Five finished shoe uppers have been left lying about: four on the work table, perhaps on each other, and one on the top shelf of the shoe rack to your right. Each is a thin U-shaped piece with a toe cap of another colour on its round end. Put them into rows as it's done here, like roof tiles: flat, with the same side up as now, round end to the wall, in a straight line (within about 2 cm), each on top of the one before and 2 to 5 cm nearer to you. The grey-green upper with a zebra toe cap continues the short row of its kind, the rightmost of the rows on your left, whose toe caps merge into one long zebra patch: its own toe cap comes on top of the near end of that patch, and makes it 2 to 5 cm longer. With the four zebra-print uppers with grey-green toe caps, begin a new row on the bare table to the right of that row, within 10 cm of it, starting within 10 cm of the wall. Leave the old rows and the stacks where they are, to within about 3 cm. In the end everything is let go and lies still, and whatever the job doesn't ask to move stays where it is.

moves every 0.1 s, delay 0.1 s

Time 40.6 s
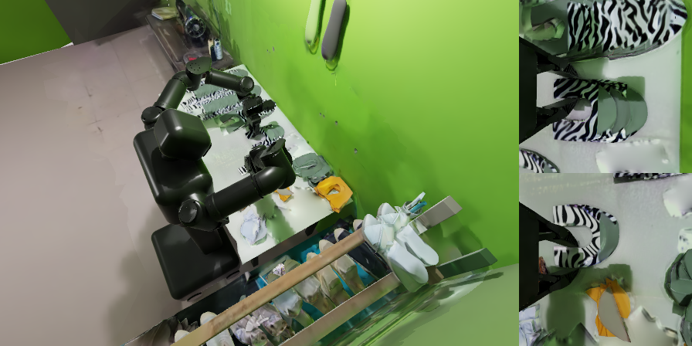C560 R493807415500600500550500413048e515683360 L488805497499600500549500413049e419708499

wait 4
R500499501500500500519 L500500500500499500520
R500499501500500500519 L500500500500499500520
R500498500500500500515 L500499500500500500517
R500498500500500500506 L500498500500500500507
R500485498 L500484497
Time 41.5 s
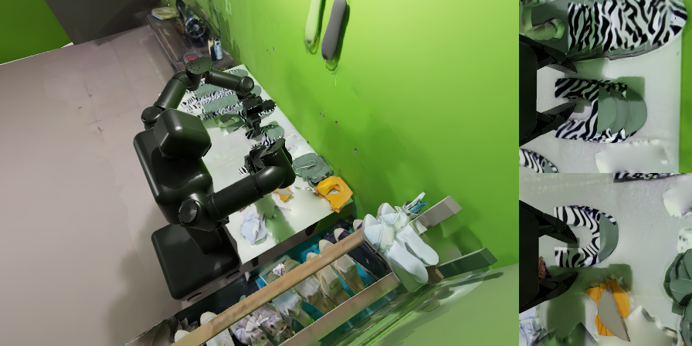C560 R494807415500600500550500413066e515681359 L488805497499600500550500413068e419708499

R501471496 L500470494
R510462484 L498471472
R518461469 L495479451
R525467456 L492491435
R527474451e490466454 L492498434
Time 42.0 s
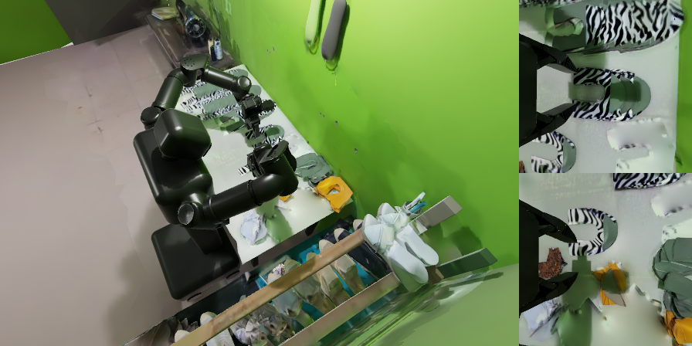C560 R499792406500600501550501414066e514671346 L487794483500600500551501414069e415704501

R528477448e484466457 L490502432
R531475448 L490502432
R529477450 L490502434
R526479452 L491502436500500500500
R520483462e444443539 L492502448
